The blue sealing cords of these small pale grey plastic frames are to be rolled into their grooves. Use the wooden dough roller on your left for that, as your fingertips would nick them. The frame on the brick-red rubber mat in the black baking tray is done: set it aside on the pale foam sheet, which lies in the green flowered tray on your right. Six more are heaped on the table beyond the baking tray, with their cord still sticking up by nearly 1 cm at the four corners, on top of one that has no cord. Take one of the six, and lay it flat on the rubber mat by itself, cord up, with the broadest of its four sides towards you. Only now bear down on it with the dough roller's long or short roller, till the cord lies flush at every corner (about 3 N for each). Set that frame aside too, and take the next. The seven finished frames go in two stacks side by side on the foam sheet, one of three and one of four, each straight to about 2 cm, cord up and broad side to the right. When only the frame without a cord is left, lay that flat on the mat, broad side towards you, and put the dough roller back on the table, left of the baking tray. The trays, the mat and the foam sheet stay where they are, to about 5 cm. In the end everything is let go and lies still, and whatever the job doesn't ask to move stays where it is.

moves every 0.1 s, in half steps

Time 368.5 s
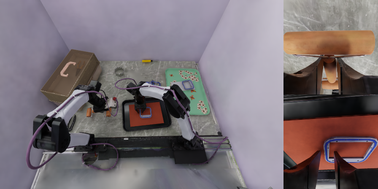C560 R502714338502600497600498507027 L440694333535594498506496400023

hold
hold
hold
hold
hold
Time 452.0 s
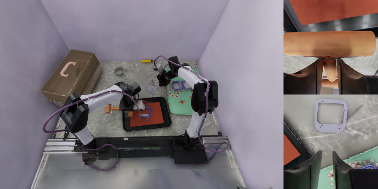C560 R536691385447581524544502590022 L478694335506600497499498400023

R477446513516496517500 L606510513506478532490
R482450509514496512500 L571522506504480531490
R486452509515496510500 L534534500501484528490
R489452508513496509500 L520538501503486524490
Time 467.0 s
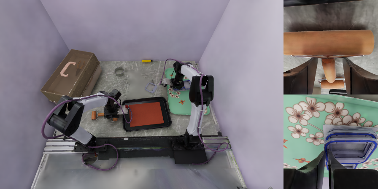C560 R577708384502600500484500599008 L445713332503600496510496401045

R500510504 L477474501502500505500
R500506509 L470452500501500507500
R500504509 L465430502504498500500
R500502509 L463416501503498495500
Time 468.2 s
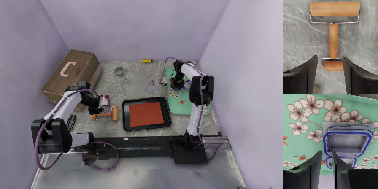C560 R577706385502600500484500599021 L436692333549587503512496401046

R410452500502530510500 L508478493500508491500
R369472497500542513500 L500482496
R338488494499552520500 L496484498
R327506490497558523500 L494484499
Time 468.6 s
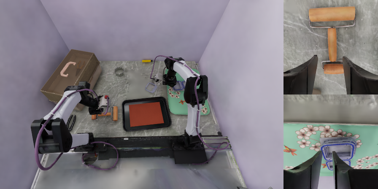C560 R557701387499600503497497600021 L437690332553585501508497400046

R329512490497564523505 L494486499
R332508493497568523505 L495492497
R331502499501568523506 L496498495
R331500499503568524500 L497500496
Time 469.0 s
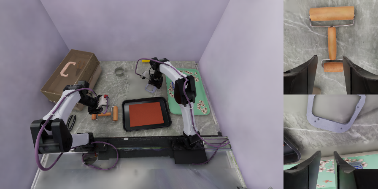C560 R532704386492600504522497597027 L437689332553585501508496400046

R359502498502560522500
R385506500503552520500
R428514508502540517500
R457520513504530514500
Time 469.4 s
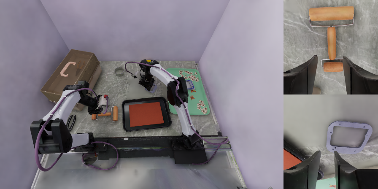C560 R517707383489599506539499592028 L437689332553585501508496400046

R475512518505520512500
R480506517503514511500
R485506510503510508500
R487506507501508507500
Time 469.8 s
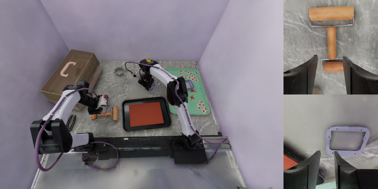C560 R515707385487599509545498589028 L437689332553585501508496400046

R488506505501506507500
R491506504499504506500
R492504503500504504500
R495504502
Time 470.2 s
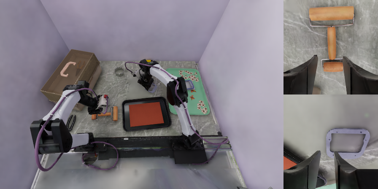C560 R514708385485598509547499588028 L437689332553585501508496400046

R496502503
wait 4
R502502501
R502508501
R502516501
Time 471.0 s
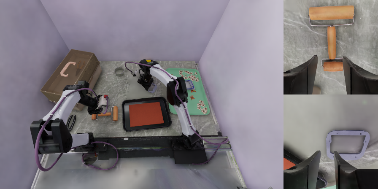C560 R514708386484598509548499588028 L437689332553585501508496400046

R503522499
R504522500
R504520502
R502518505500500500500
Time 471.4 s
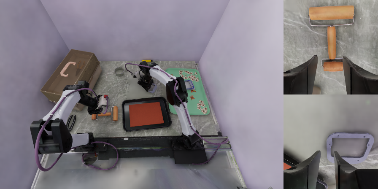C560 R514711385485598508548500588028 L437689332553585501508496400046

R502514505
R503514504
R503512504
R503508504
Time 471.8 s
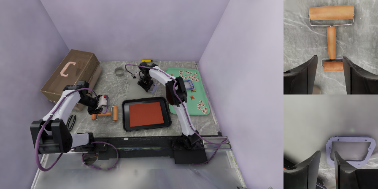C560 R514714385485599508548500588028 L437689332553585501508496400046

R503508504
R503506504
R504504502
R504504502
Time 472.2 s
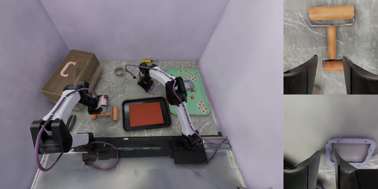C560 R514714385485598509548500588028 L437689332553585501508496400046

R504502500
R504502500
R504502500
hold
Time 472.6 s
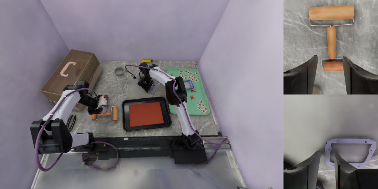C560 R514715385485598508548500588028 L437689332553585501508496400046

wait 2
R503498504
R503498504
R503498504502500501472
R503498504502500501472
R502498501500500500483
